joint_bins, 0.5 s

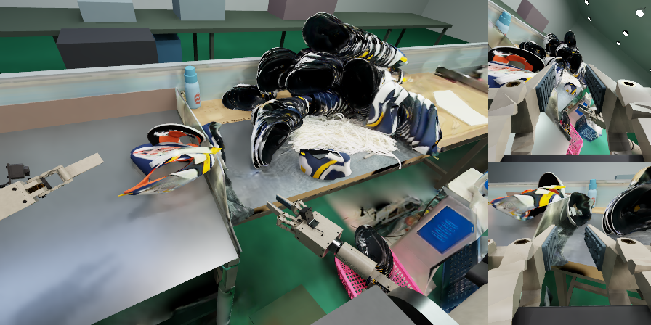R joints 84 -88 66 107 -42 -12 -142, 467 -324 102, 95 28 -15, 29 -96 0, 31. L joints -122 -94 120 -114 -51 50 -13, 573 74 296, 41 -91 2, -69 -30 66, 34. Base. Head -26 45. Camera 164 -25 631, 63 -37 -69, -43 -90 9

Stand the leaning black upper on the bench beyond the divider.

128 128 128 128 128 128 128 102 128 128 128 128 128 128 128 113 147 126 128 128 128
